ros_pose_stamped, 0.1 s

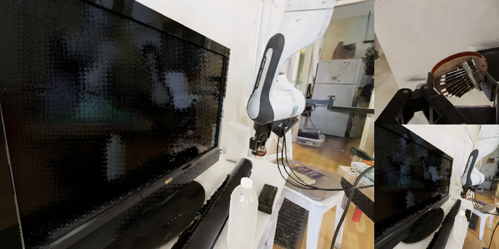R 371 364 133, 36 -1 -93, -78 55 -30, 63. Camera -453 505 410, 95 22 -22, 23 -97 4
pose: {position: {x: 0.3705, y: 0.3640, z: 0.1328}, orientation: {x: -0.464, y: 0.867, z: -0.091, w: 0.156}}
gripper: {position: 0.0632}

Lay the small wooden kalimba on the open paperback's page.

pose: {position: {x: 0.3962, y: 0.3299, z: 0.1187}, orientation: {x: -0.430, y: 0.881, z: -0.101, w: 0.167}}
gripper: {position: 0.0233}
